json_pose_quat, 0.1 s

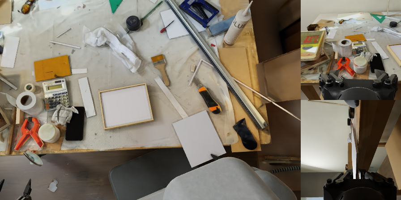R 118 -242 4, 88 48 -2, -1 -2 -100, 16. L 294 455 238, 76 -30 -57, -37 -93 0, 89. Camera 127 41 1193, 26 -11 -96, -38 -93 0
{"right": {"position": [0.118, -0.242, 0.004], "rotation": [0.601, -0.614, 0.362, -0.361], "gripper": 0.016}, "left": {"position": [0.294, 0.455, 0.238], "rotation": [0.086, 0.871, -0.168, 0.454], "gripper": 0.089}}

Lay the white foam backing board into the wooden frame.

{"right": {"position": [0.118, -0.233, 0.004], "rotation": [0.570, -0.581, 0.415, -0.406], "gripper": 0.018}}
